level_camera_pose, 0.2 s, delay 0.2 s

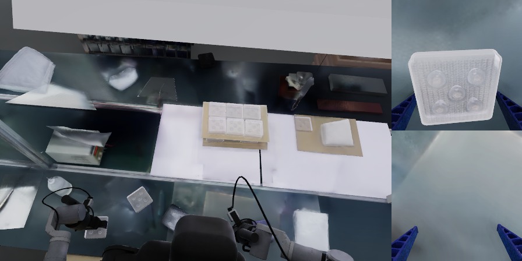R 186 1294 183, -34 88 34, 86 14 49, 103. L -478 1332 187, 9 100 0, 100 -9 3, 103. Camera 1352, 1 87 49, 100 -2 0
R546824296466588534586514549103 L380833297509600500600491503103

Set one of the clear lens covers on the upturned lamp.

R560820297479595523592511537103
